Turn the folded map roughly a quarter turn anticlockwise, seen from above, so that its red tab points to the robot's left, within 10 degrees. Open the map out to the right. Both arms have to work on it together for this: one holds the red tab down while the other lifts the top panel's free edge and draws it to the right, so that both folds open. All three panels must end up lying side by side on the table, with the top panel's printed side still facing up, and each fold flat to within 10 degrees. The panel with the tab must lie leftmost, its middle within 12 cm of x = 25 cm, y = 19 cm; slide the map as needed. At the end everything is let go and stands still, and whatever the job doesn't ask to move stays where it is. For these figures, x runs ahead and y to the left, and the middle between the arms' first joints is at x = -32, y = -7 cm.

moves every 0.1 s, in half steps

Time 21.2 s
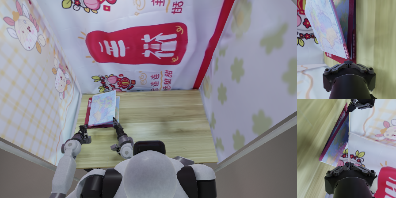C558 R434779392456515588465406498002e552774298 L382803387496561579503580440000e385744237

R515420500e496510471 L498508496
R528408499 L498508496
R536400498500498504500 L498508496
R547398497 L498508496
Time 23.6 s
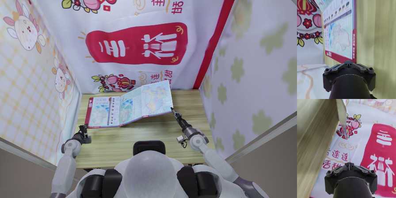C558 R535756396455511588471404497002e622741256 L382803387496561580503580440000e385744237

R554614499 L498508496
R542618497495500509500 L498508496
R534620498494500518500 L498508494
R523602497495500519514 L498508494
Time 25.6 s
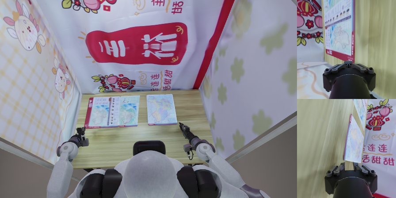C558 R555794381466546582481411543027e625732246 L382796378496564577505577436000e384739229

R473428431517502508517 L508402433508502503500
R474452455509500507512e493476453 L507438460505500502500
R484492478e493496479 L500464496506500504500
R495504493 L498478510505500502500
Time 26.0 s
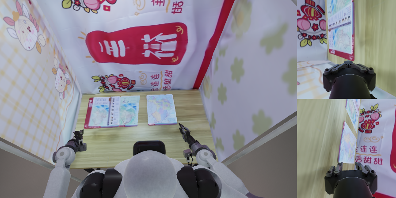C558 R552784374466539586485408536044e624726237 L384786368497563577504577437000e388734219

R493504494 L496480511
R493504494 L496480511
R493504494 L496480511505500502500
R493504494 L498484510
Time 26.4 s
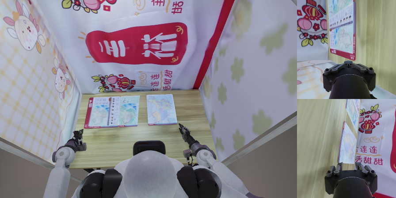C558 R552785373466539585485408536044e624726237 L383785369496562578504578438000e388734219

R496504495 L501492506
L499496503
L500498500
hold
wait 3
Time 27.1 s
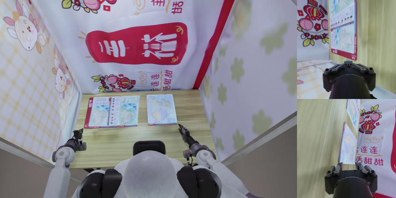C558 R551785373465539585485408536044e624726237 L383784369496562579504579439000e388735219

R500500500500500500540 L500500500501500502540
R500500500500500500540 L500500500501500502540
R500500500500500500534 L502502499500500500540
R500500500500500500515 L500502500499500498540
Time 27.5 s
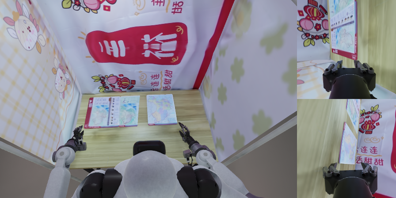C558 R551785373465539585485408536086e624726237 L383784369496561579503579439047e388735219

R500500500500500500506 L500502500500500500540
L500500500500500500536
L500500500500500500521
L500500500500500500509
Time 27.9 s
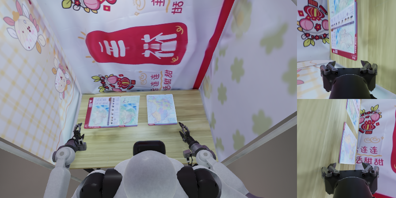C558 R551785373465539585485408536089e624726237 L384784369496561579503579439088e388735219

hold
hold
hold
hold
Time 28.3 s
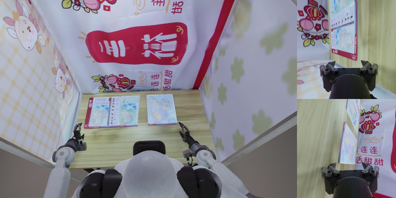C558 R551785373465539585485408536089e624726237 L384784369496561579503579439089e388735219

hold
hold
hold
hold
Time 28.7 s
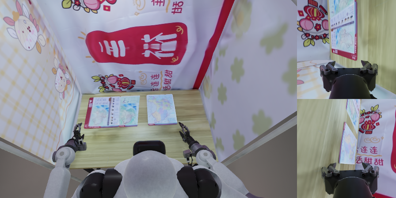C558 R551785373465539585485408536089e624726237 L383784369496561579503579439089e388735219

hold
hold
hold
hold
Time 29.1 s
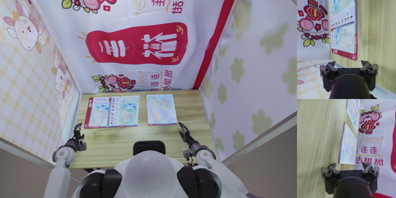C558 R551785373465539585485408536089e624726237 L383784369496561579503579439089e388735219

done
